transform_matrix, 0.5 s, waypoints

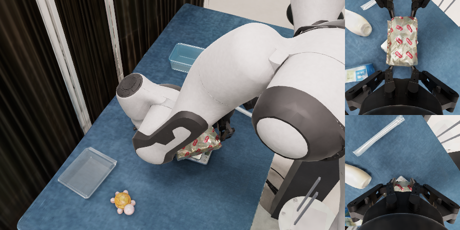R 364 -53 66, 0 0 -100, -70 71 0, 45. L 481 64 64, -20 -21 -96, -71 71 -1, 45. Camera 244 584 942, 25 -57 -78, -92 -40 0
right matrix: -0.711 -0.703 -0.004 0.364 -0.703 0.711 -0.003 -0.053 0.005 0.000 -1.000 0.066; gripper: 0.045
left matrix: -0.680 -0.705 -0.200 0.481 -0.674 0.709 -0.208 0.064 0.288 -0.007 -0.958 0.064; gripper: 0.045

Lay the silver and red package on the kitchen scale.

right matrix: -0.709 -0.706 0.001 0.383 -0.706 0.709 0.005 -0.062 -0.004 0.003 -1.000 0.048
left matrix: -0.678 -0.704 -0.211 0.496 -0.673 0.710 -0.207 0.048 0.296 0.001 -0.955 0.045; gripper: 0.044
